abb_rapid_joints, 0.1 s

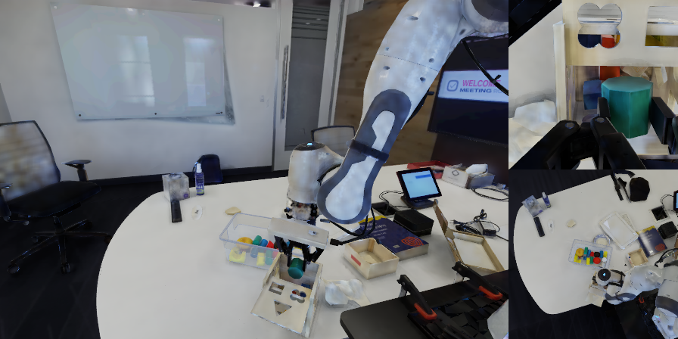R joints 37 24 4 -141 -11 164 92, 347 326 178, 1 -1 -100, 65 76 0, 39. Camera -152 611 664, 90 -28 -35, -29 -96 2
MoveAbsJ [37.4,23.8,4.4,-140.6,-11.5,164.4,91.7], vmax, fine, tool0;
g_MoveTo 39.0;

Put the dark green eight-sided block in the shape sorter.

MoveAbsJ [39.4,34.6,2.0,-135.5,-12.5,170.0,92.7], vmax, fine, tool0;
g_MoveTo 0.2;
